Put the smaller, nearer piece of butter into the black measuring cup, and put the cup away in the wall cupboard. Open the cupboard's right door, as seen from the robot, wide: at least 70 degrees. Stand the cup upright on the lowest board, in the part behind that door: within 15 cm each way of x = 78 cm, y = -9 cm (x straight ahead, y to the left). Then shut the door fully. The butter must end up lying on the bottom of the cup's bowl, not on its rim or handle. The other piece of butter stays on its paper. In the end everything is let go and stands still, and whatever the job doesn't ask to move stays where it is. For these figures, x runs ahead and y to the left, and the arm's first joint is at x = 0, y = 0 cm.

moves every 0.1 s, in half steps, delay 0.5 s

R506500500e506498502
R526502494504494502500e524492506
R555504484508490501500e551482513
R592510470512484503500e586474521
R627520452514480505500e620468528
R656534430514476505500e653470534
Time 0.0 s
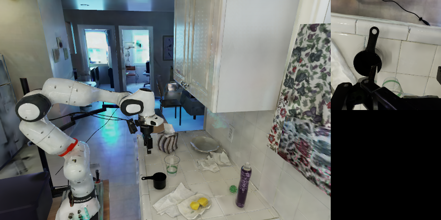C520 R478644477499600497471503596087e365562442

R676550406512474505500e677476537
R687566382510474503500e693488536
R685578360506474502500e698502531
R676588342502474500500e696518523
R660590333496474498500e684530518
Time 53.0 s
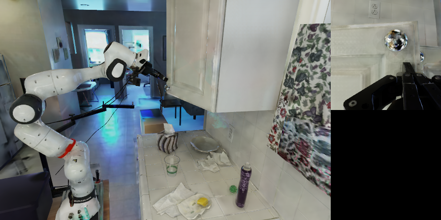C520 R506550512579551534460500592000e358565441

R570490522502518498500
R563488516502516496500
R555488512502516496500
R543488509502514496500
R537490508502512498500
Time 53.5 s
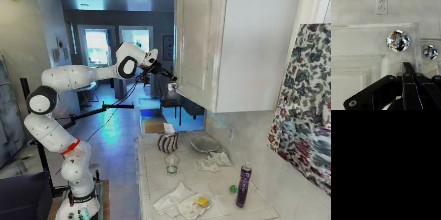C520 R519550518582551525470500596000e367560451

R530490506502510498500
R526492504500510498500
R522492505500510498500
R520494503500510498500
R520496503500510498500
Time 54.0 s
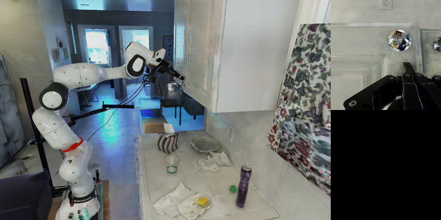C520 R529550522584551519477500597000e377558456

R518496501500510498500
R512498499500510500500
R508498497500508500500
R508498497500508500500
R508498497500508500500
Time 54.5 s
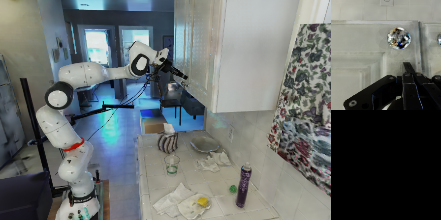C520 R535549523585550517480500598000e382558458

R508498497500506498500
R508498497500506498500
R508498497
R508498497
R508498497
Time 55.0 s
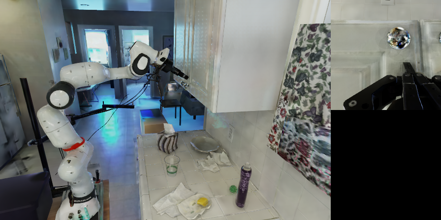C520 R536549524585550516481500598000e383558458

R508498497
R508498497
R508498497
R508498497
R482492493
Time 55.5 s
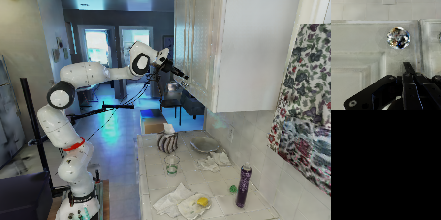C520 R536549524585550515483500599000e383558459

R453486489
R431480486500502500540
R415480481500502500540
R409488480500502502540
R412498480500502504540
R426508479500502504540
R439512480500500504540
R447514481500500504540
R451516483500500504540
R453516483500500504532
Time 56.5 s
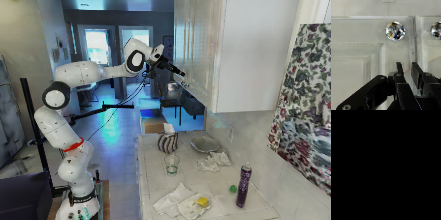C520 R529544523586548514484500599024e378558458

R453514485502500504524
R453514485502500504515
R455514485502498504507
R461516486
R465516486
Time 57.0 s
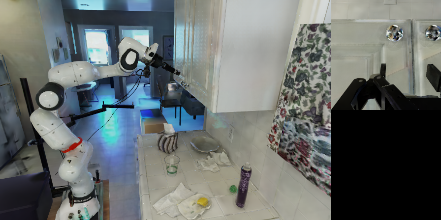C520 R522542522587548513485501599067e372559457

R471518488
R473518488
R473518490
R473516490
R475512490
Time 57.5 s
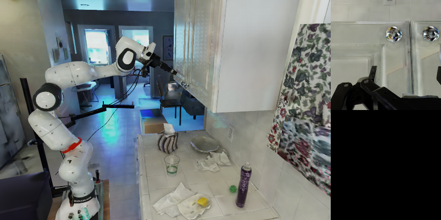C520 R519542521587548513485500599087e370560457

R481508491
R488504495
R496504498
hold
R506500502
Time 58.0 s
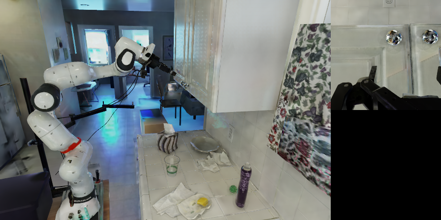C520 R518543521586549514485499599087e369560456

R506498504
R506496504
R506496504
R506496504
R506496504
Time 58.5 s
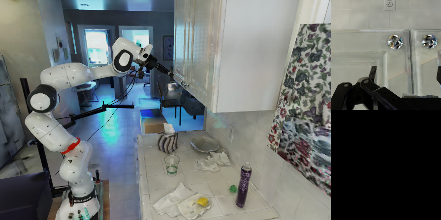C520 R515544519586550514484500599087e365561455

R506496504
R506494504
R504494504
R504494504
R502496502
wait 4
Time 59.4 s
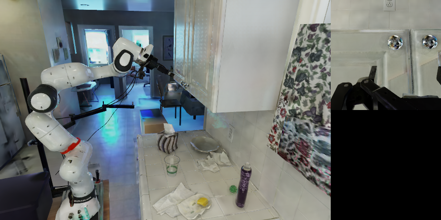C520 R515544520585550514484500599087e366561455

hold
hold
hold
hold
hold
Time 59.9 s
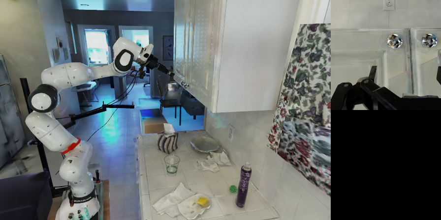C520 R515544520586550514484500599087e366561455

hold
hold
hold
hold
hold
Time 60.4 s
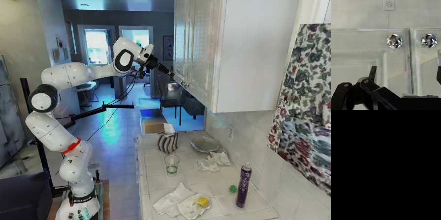C520 R515544520586550514484500599087e366561455

done
